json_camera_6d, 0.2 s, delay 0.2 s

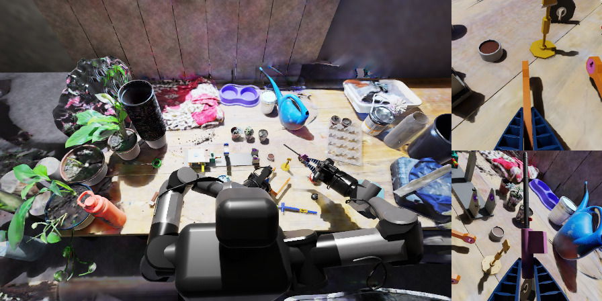R 388 50 1115, -55 -46 69, 55 -82 -11, 13. L 211 142 1221, 56 -26 79, 74 58 -34, 8. Camera 1154, 1 -51 -86
{"right": {"position": [0.388, 0.050, 1.115], "rotation": [-0.621, -0.323, -0.714, 0.555, -0.825, -0.110], "gripper": 0.013}, "left": {"position": [0.211, 0.142, 1.221], "rotation": [0.368, -0.773, -0.517, 0.741, 0.580, -0.339], "gripper": 0.008}}

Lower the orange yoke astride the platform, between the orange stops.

{"right": {"position": [0.387, 0.050, 1.115], "rotation": [-0.621, -0.323, -0.714, 0.555, -0.825, -0.109], "gripper": 0.000}, "left": {"position": [0.213, 0.127, 1.197], "rotation": [0.366, -0.769, -0.524, 0.740, 0.582, -0.337], "gripper": 0.000}}
